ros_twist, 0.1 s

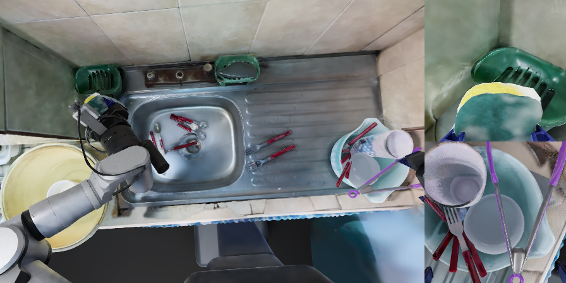R 230 -415 353, 14 -31 -94, -91 -42 0, 102. L 498 407 235, 72 56 -40, 62 -79 1, 49. Camera 331 70 871, 5 0 -100, -7 -100 0

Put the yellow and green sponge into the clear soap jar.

right_twist: {linear: {x: 0.000, y: 0.000, z: 0.000}, angular: {x: 0.00, y: 0.00, z: 0.00}}
right_gripper: {position: 0.103}
left_twist: {linear: {x: -0.003, y: -0.001, z: -0.004}, angular: {x: 0.00, y: 0.00, z: 0.00}}
left_gripper: {position: 0.035}
